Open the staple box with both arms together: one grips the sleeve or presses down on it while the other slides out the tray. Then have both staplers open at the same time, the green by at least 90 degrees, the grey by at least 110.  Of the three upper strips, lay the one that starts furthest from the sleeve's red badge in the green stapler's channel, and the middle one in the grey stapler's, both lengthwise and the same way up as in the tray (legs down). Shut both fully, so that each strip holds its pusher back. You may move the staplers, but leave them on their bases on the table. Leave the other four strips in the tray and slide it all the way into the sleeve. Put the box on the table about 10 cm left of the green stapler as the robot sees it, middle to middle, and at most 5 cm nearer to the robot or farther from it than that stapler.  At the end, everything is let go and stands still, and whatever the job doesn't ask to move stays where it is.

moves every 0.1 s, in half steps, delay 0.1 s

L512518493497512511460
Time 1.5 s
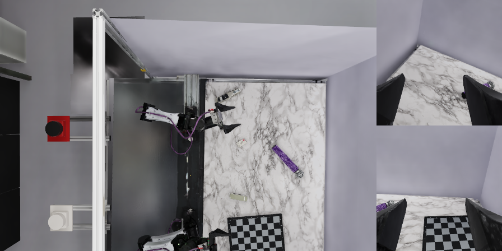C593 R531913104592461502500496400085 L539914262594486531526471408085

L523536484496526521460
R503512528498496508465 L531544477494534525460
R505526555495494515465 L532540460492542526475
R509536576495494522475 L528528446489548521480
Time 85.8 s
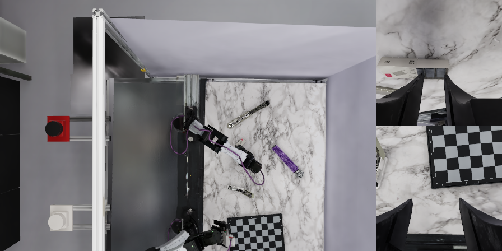C593 R528954111579562500500499400068 L546996214503600505434506425030

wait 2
L502488499
L502476499
L497470495
L491470493
L480480486
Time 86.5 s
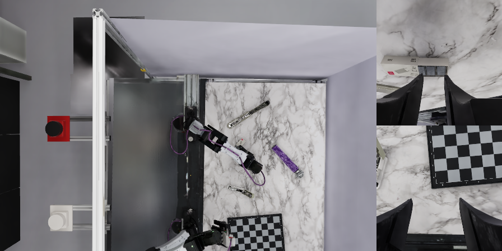C593 R528954111579562500500499400068 L546994213503600505433506426030

L474486480
L474490476
L475494478496494498500
L478494483498494497500
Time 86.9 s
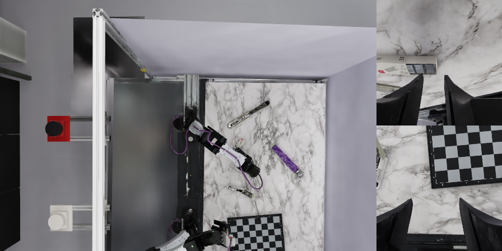C593 R528954111579562500500499400068 L542994209502600506432506427030

L487498494498494497500
L492502502498494497500
L498506508498494497500
L500510512
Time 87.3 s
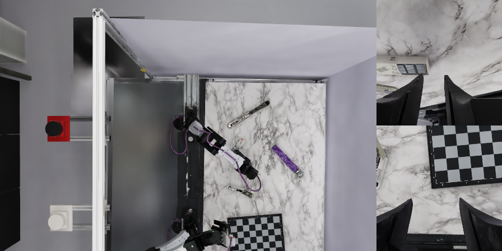C593 R528954111579562500500499400068 L541994208502600506432506427030

L504508511498496497500
L506506510498496497500
L506506510
L506506510
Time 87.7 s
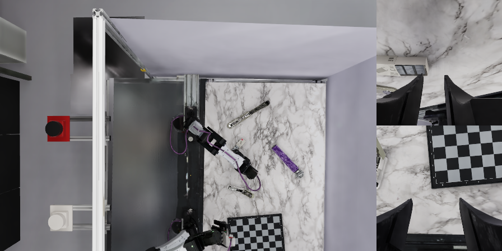C593 R528954111579562500500499400068 L541995208502600506432506427030

L506508510
L505508513
L504508511
L503508512
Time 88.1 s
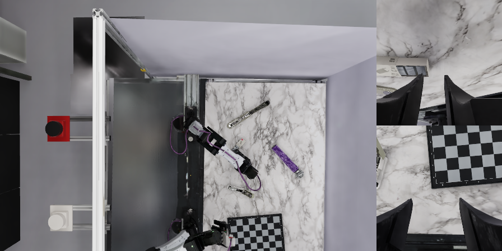C593 R528954111579562500500499400068 L541995208502600506433506426030

L503508512
L502508511
L503506510
L505500504
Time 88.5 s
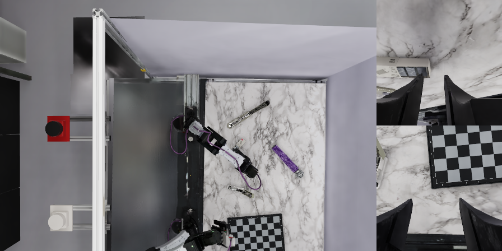C593 R528954111579562500500499400068 L541996209502600506434506425030

L504498500
hold
hold
hold
